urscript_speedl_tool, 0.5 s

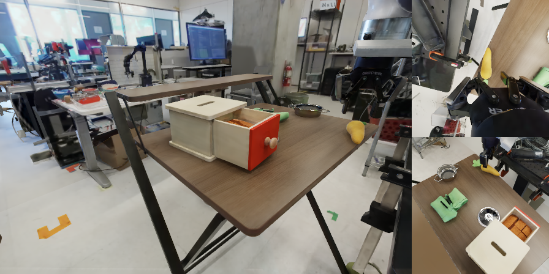R 410 160 527, 0 100 4, -91 -1 42, 61. Camera 229, -1 39 92, 100 3 0

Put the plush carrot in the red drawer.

speedl(in_tool([-0.019, -0.011, 0.003, 0.00, 0.02, 0.08]), a=5)
rq_move(83)
